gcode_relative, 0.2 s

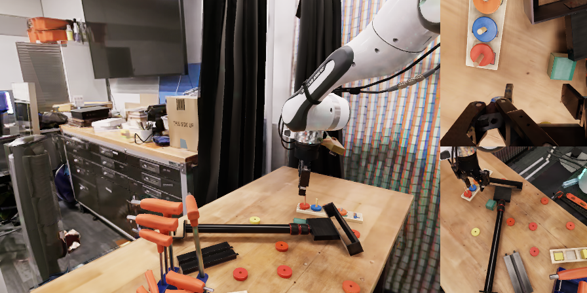R 521 -293 114, 3 2 -100, -50 86 0, 52. Camera 153 463 475, 68 -69 -25, -72 -70 -2

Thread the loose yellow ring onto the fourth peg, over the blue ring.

G91 G1 X13.2 Y14.9 Z-0.3 A-0.2 B0.1 C-1.0 S52.0
